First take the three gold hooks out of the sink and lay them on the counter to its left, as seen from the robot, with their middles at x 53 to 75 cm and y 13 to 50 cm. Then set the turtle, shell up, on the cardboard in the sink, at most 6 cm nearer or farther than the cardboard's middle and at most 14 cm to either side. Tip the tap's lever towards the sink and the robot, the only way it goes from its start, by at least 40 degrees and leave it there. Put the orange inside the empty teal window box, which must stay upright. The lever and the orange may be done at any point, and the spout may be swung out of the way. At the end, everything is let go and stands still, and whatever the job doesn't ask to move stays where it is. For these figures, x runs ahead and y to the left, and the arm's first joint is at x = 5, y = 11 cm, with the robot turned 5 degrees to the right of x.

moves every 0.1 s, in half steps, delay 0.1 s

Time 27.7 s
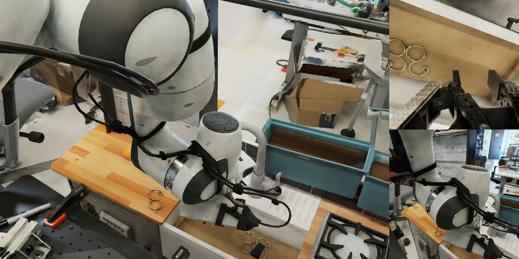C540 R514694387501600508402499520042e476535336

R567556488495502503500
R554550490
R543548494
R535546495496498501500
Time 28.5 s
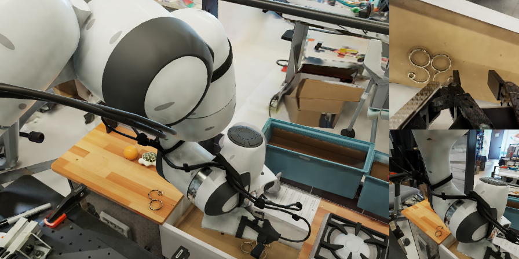C540 R525702384501600506403499524042e481543334

R525540496498498502500
R523536495
R519532495
R515528496
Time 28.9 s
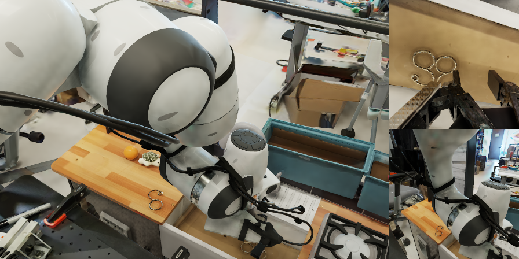C540 R527704383501600506403499525042e482546334

R512524498497496504500
R510522498497496504500
R510520500
R508516501
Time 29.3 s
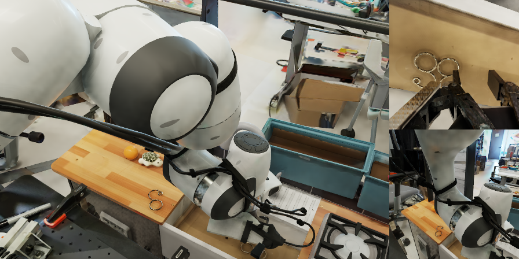C540 R528705383500600505403499524042e482548334

R502510502
R497504504
R495498503
R495494503
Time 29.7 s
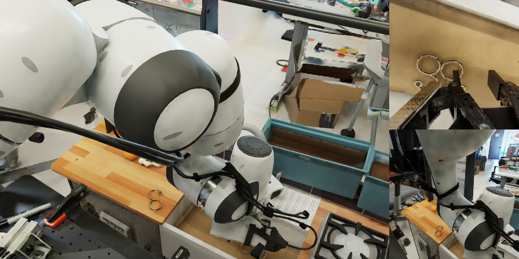C540 R529708383500600505403498523042e483550334

R498494502
R498494498
R499494496
R499494496
R498494498
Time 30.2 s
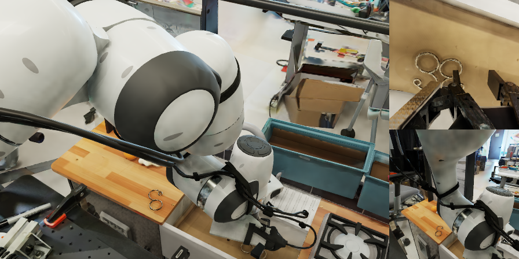C540 R529708383499600505403498523042e483550334

R496494497
R496494497
R498512500
R498524502
R500534502
R501542504
R505544507
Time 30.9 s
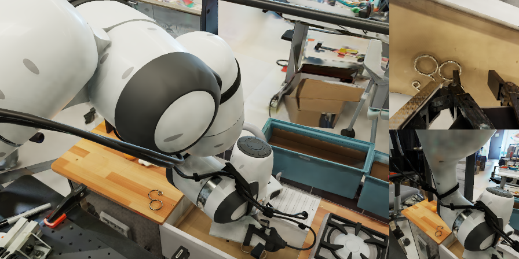C540 R528709383499600504403498523042e483551334

R507542509
R509540509
R509538509
R509534509
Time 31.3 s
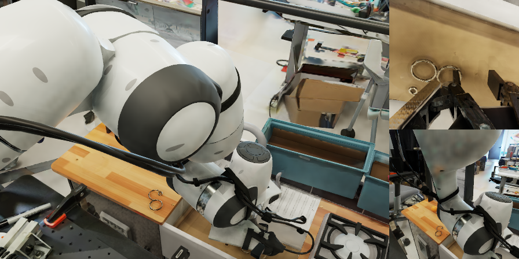C540 R528712383498600504403497523042e483554334

R507532509
R507530509
R507526509
R507522507
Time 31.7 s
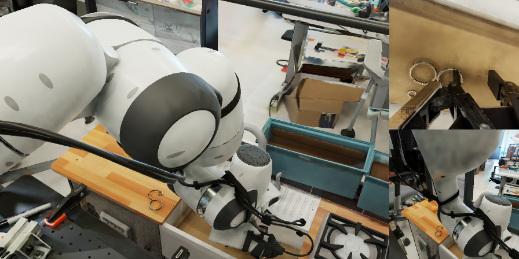C540 R528714383498600504403497524042e484556334

R507520507
R507518507
R505518507501498496492
R501516504500498498492
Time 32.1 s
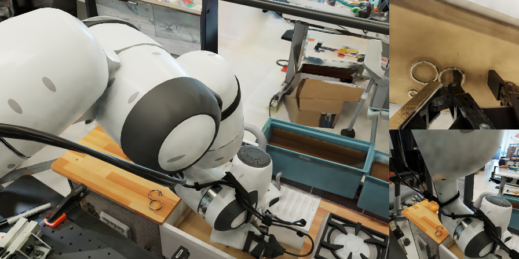C540 R529715383499600505403498523042e484557334

R500510502500498498485
R496510499498500498492
R495510495498500500486
R493510495498500500493
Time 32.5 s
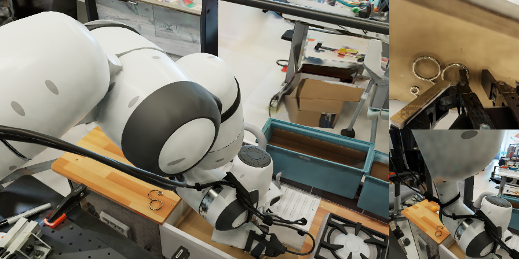C540 R530716384500600505403498523025e484558334

R493510493498500500476
R491510493498500500482
R491510491498500500484
R494510489498502500493
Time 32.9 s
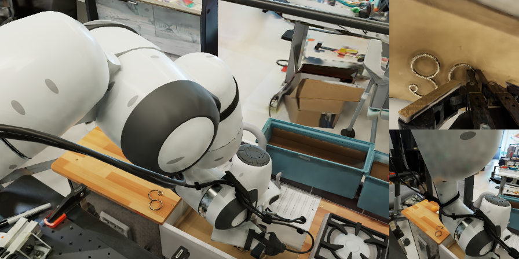C540 R529716385500600505402499522007e483559335

R496508487498502500495
R496508487498502500495
R496508487498502500495
R496508487
R496508487
R496508487
R496508487
R496508487
R496508487
R496508487
R496508487
R494486485
R491462480
R483420477500500500495
R474378474
R452346483504496499495
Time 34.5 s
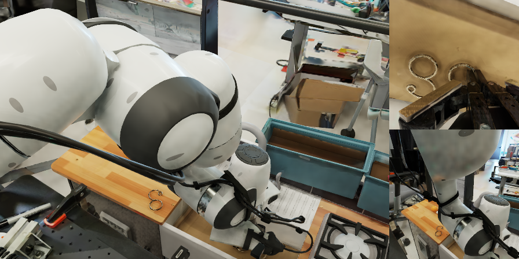C540 R528714385500600505402499521006e483556335

R458362485
R432358492504492499495
R417382498506492501495
R404398506506492499495
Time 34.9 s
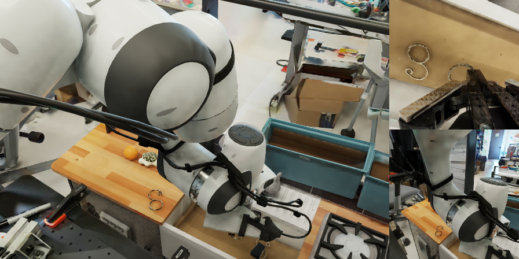C540 R524702385500600506402499519006e481544334

R397412511506492499495
R422430504504496499495
R424440507505498497495
R424444511505498497495
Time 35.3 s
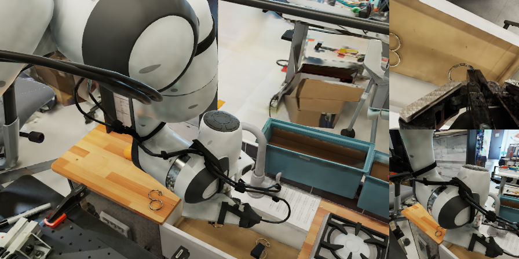C540 R510693388499600508401498512006e476534335

R414448517507498497495
R433450512
R431450516507498497495
R429450517507498497500
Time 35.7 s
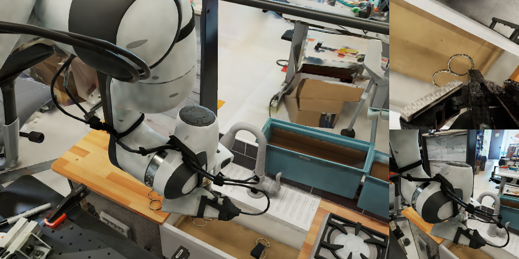C540 R499692392499599510400498509002e472531338

R420450520507498497500
R435452514
R500500500500500500500
R500500500500500500500
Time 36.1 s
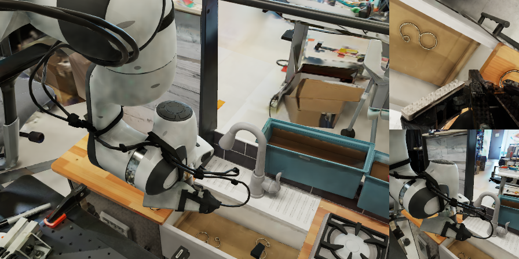C540 R489691396498599512400498505001e468530341

R515500494
R509494497
R508488501
R510484503
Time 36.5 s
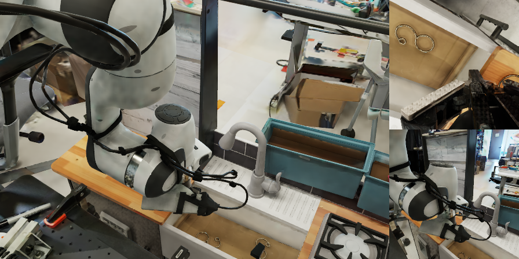C540 R488693395498599511400497505001e468531342

R512482504
R512482504
R510482502
R506484499
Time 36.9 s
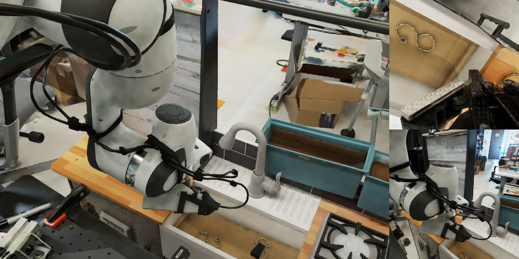C540 R489693396498599511400498505001e468531342

R502486498
R498488498
R494490497
R491494495
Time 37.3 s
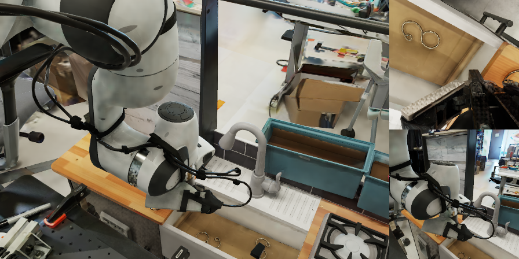C540 R491691396499599512400499505001e469531342

R491496495
R493498495
R497498495
hold
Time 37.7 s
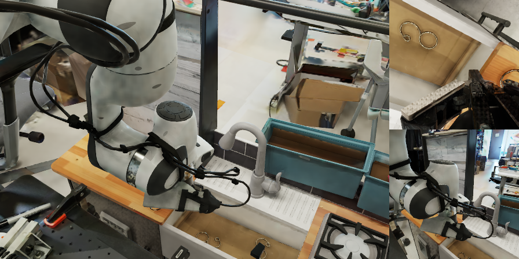C540 R490691396499599512400498505001e468530341

hold
hold
hold
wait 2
R521502493496510499540
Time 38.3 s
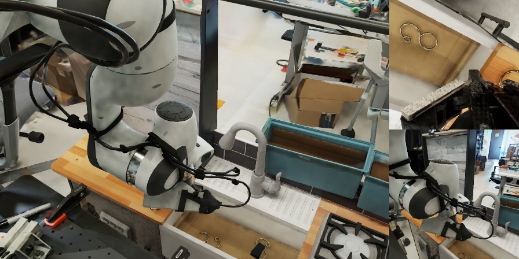C540 R490691395499599512400498506001e468529341

R541502482492520501540
R567504472486534500540
R586508467482542499540
R592520469480548499540
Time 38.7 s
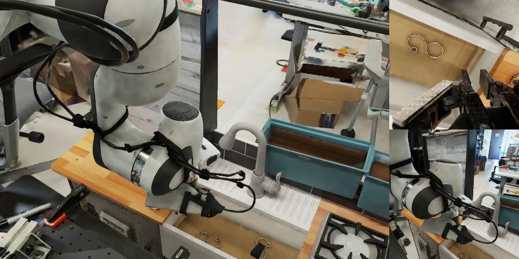C540 R494691392499600508401498516025e469529341

R589534475478550499540
R569554486478548499540
R551572500482544497540
R535580507484536498532
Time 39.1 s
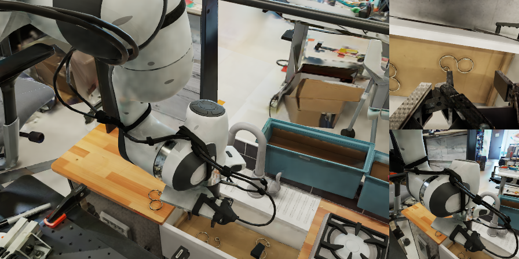C540 R506692385498600497408500539061e469531341

R523580512490524497523
R518574515492514497514
R516564515496508497505
R516554515496506497500
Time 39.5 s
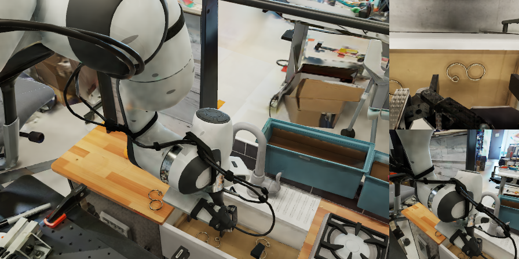C540 R508700385498600492413502550089e468538345

R514546514498506498500
R514542514
R510542512
R510542512
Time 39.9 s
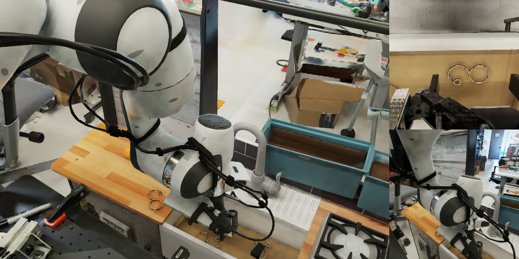C540 R508704385498600492415502552089e469542346

R508538511
R510532512
R510526512
R510522512
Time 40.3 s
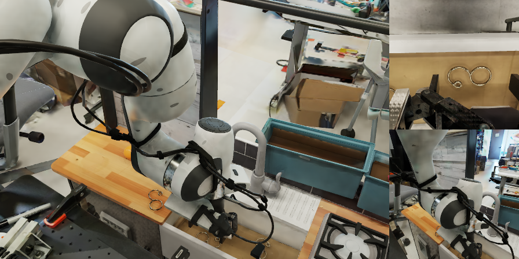C540 R508706385497600491415502552089e469544346

R508522511
R509522509
R507520507
R505516507
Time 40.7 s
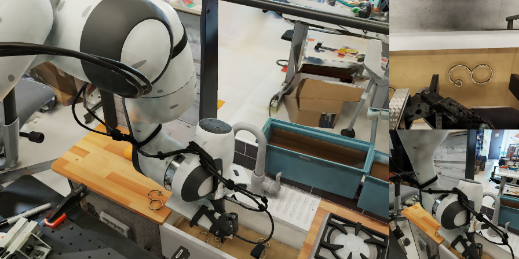C540 R509707386498600492415503553089e469545347

R503508505
hold
hold
R501496496
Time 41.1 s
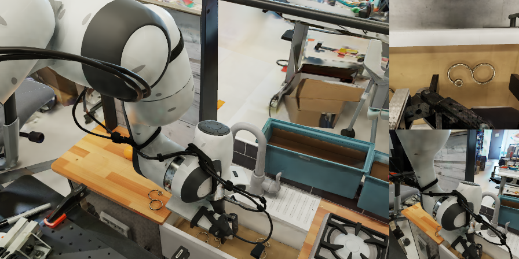C540 R510709387499600491415504553089e468548348

R499496496
R496496497
R496496497
R496496497
R496496497
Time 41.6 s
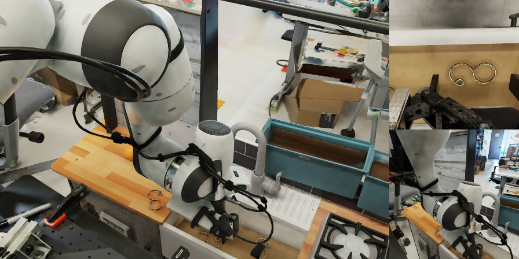C540 R510709387499600491415504553089e468548348

R496496497
R496496497
R494516497498502500500
R492530499
R492542499
R493550503
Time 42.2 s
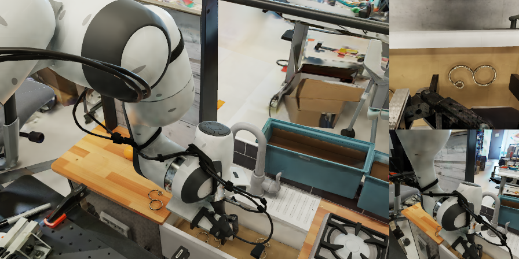C540 R509710386498600490415504553089e468549349

R497548508
R502546512
R504540515
R505538517
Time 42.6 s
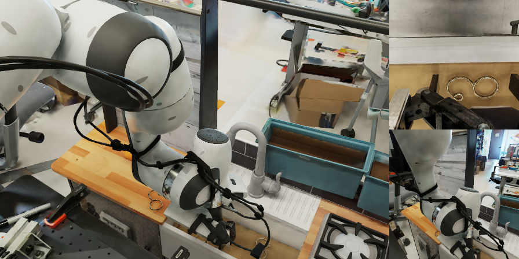C540 R508715384497599489415504552089e468552349

R507532517
R505528517
R506526515
R506522515
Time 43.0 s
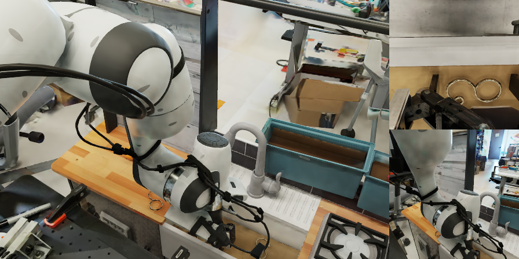C540 R508717384497599489415504552089e469555349

R506518515
R504518513
R502518512
R502516512502504498492
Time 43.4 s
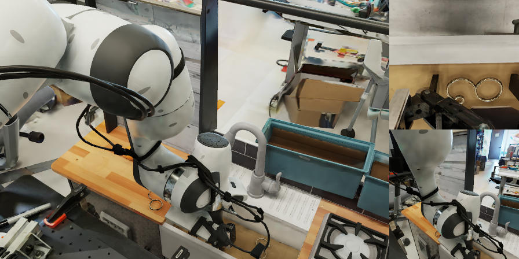C540 R508718385498599489415504552089e469555349

R502512510502504498492
R501510506502502498460
R499512496500502498460
R499512494500502498460
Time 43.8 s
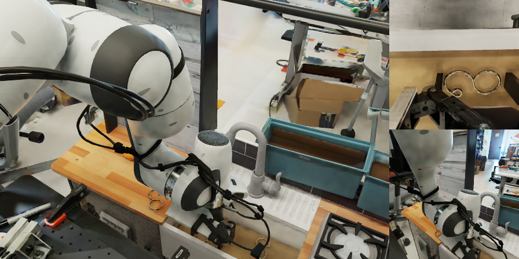C540 R509717388498600491415503552075e469555349

R498516486498502500460
R498516486498502500460
R498516486498502500460
R498516486
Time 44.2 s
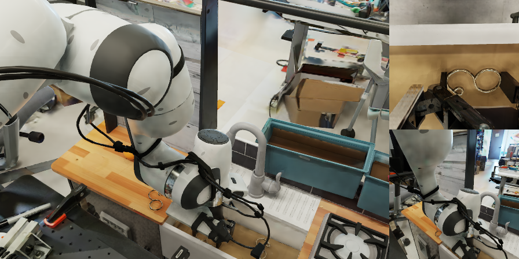C540 R509717388498600491415503552070e468555349

R498516486
R498516486
R498516486
R498516486
R498516486
R498516486
R498516486
R498516486
R498492486
R498466486
R498422486
R496376485
R484336496502496498490
R481356495
R464348495502490500490
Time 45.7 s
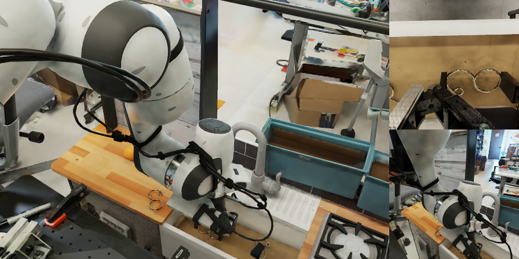C540 R510706389499600493415503553070e467546348

R428362505502486500490
R400370521504482501490
R386396531504480501490
R384424533504482499490
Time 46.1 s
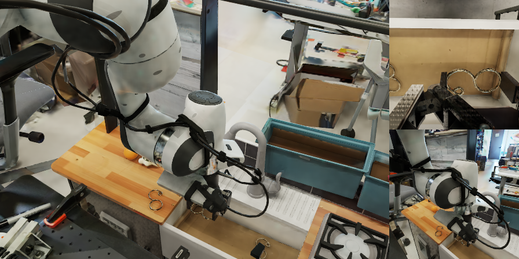C540 R503691393500600495413502549070e463532347

R392448530504486499490
R425464517505490497490
R432474520505492497490
R434478524507492497490
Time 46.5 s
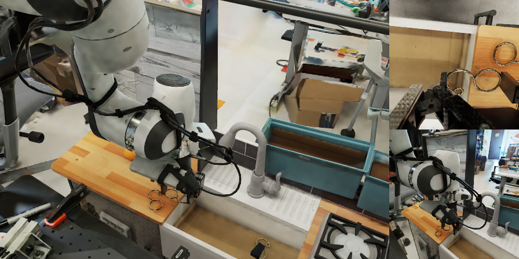C540 R488686400499600497409501542070e455526349

R424478533507490497490
R435478527507492497490
R431478530507492497490
R428480534507492495490
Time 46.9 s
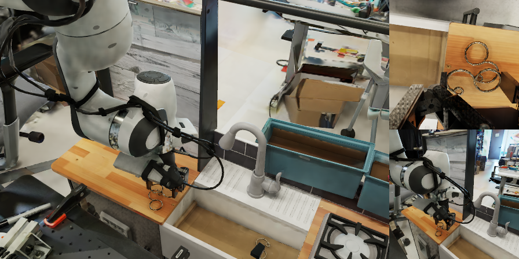C540 R478686405500600499408500538070e451526351

R421482539507490495490
R437484531505492497490
R435490530507492497490
R441498529507492497490
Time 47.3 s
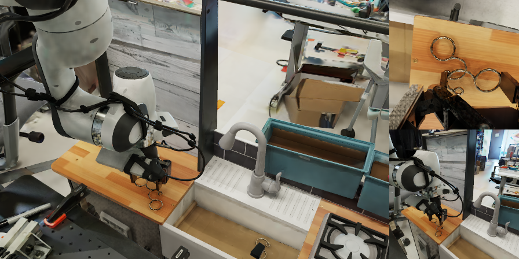C540 R468686410500600501406500534070e445526353

R443502530507494497490
R447506526507494497490
R464502521505496497490
R479510517505496497490
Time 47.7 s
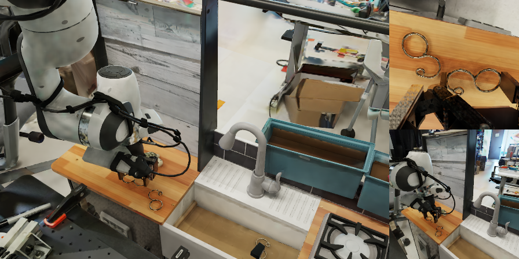C540 R459687414500600503405500531070e441527355

R490514515
R496518516
R498518516
R496518516
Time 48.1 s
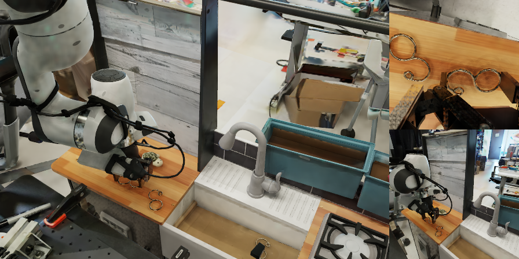C540 R457689415501600503405500531070e440529357

R495514517
R498512516
R500512514
R502510512
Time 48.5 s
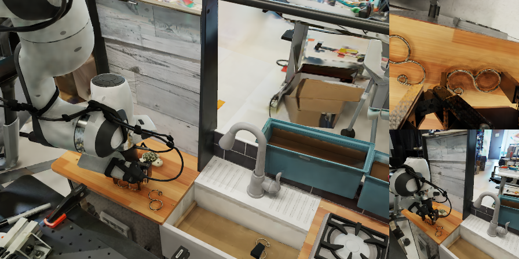C540 R456692415501600503405500530070e440531358

R502504512
R502500512
R502496512
R502496510
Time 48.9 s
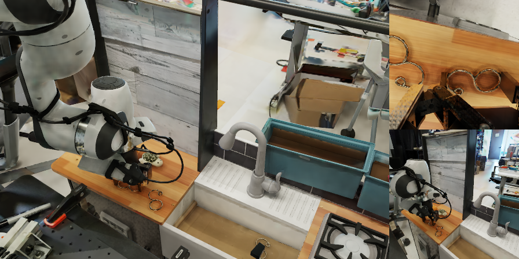C540 R456694415501600503405500530070e440533359

R502496510505498497519
R503496509502498498519
R501496504502500498519
R502496502500500498513
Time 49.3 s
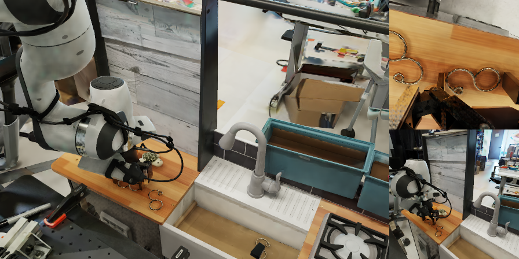C540 R456694417501600505405500530080e440533359

R502498500500500500505
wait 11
R502474498
R505450497
R528438486498502500500
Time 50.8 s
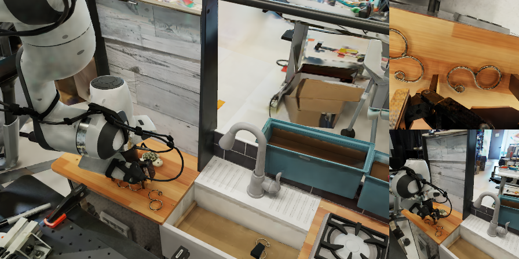C540 R456693417502600505405500530089e440533359

R549434469498504500500
R553442458496504501500
R565462445494504501470
R570480442494504501470
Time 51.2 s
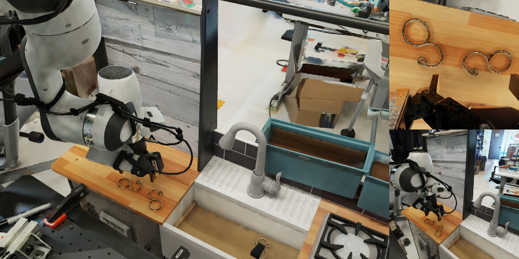C540 R464686417503600506406501533088e443528355

R574492440494506501472
R556496450496504501481
R556500452496502501491
R560504454495502503500
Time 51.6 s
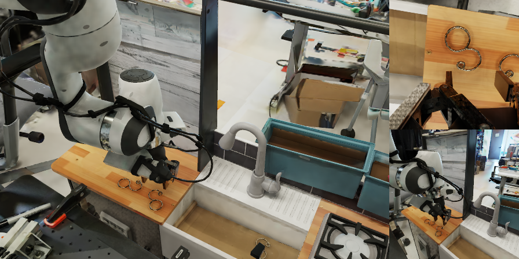C540 R476686410504600505407502538058e449526352

R568508454495504503500
R556510462
R560514465496504501500
R564518467496504501500
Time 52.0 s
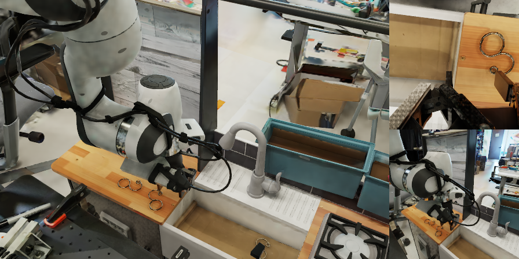C540 R487686404504600503409502541058e455527349

R570522468496504501500
R560522475
R567524474498502502500
R571526472498504502500
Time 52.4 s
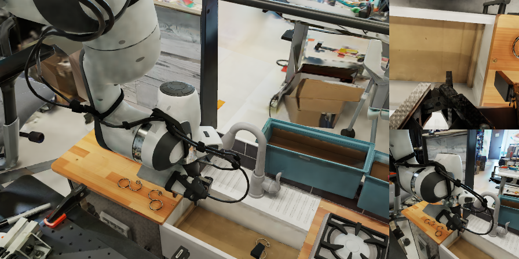C540 R495687399504600502410503544058e459528347

R578526469498504502500
R564524475
R567524474496502501500
R571526474495504503500
